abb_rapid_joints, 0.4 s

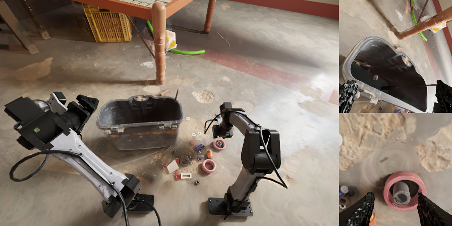R joints 0 105 74 -54 0 -2, 351 -224 67, 8 1 -100, 4 -100 0, 53. L joints 58 74 106 -84 52 -10, 236 361 427, 87 -9 -49, 34 -62 71, 94. Camera -101 56 850, 62 2 -78, 4 -100 1
T_ROB_R: MoveAbsJ [0.4,105.4,74.2,-53.7,-0.5,-2.0], vmax, fine, tool0;
T_ROB_R: g_MoveTo 52.6;
T_ROB_L: MoveAbsJ [58.3,74.4,106.5,-83.5,52.3,-9.5], vmax, fine, tool0;
T_ROB_L: g_MoveTo 94.0;

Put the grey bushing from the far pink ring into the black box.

T_ROB_R: MoveAbsJ [-0.3,106.6,72.1,-55.6,-0.1,-0.5], vmax, fine, tool0;
T_ROB_R: g_MoveTo 52.7;
